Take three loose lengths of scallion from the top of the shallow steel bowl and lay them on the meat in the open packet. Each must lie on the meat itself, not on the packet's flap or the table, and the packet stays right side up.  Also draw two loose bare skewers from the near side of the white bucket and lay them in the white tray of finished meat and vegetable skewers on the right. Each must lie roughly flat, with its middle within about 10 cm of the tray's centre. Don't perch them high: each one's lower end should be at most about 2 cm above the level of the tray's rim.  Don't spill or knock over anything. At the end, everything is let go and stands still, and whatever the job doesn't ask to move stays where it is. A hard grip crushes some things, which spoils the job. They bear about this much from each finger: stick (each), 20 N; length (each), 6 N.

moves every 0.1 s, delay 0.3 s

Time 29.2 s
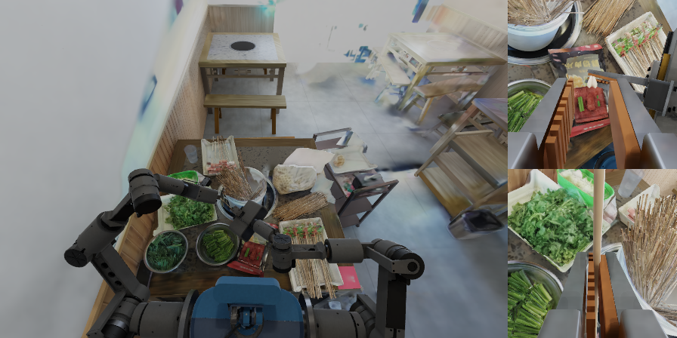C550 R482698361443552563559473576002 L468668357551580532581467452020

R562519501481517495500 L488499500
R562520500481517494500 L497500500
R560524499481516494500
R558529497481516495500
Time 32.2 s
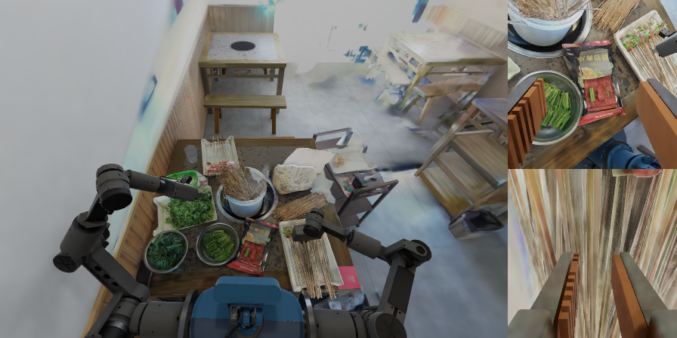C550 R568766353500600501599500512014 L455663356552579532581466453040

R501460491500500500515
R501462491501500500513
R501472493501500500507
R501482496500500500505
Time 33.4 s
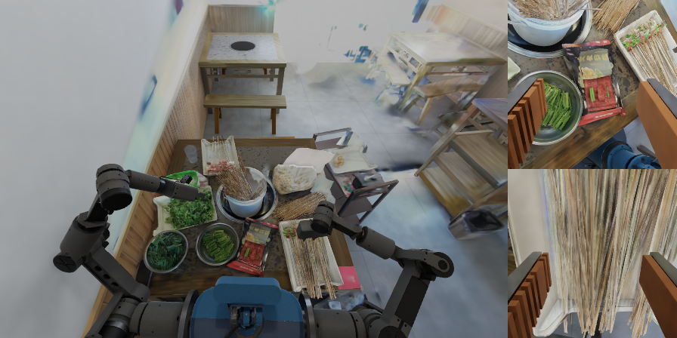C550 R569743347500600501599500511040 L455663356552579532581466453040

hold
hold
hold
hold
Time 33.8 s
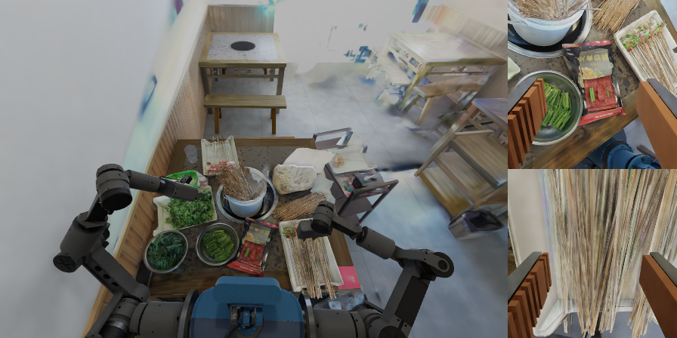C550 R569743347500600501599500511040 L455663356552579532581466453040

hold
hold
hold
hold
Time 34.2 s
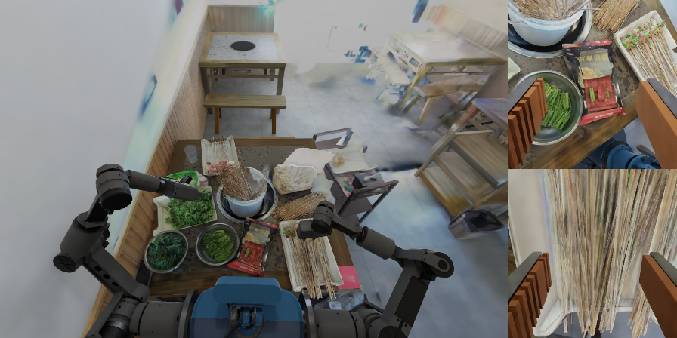C550 R569743347500600501599500511040 L455663356552579532581466453040

done
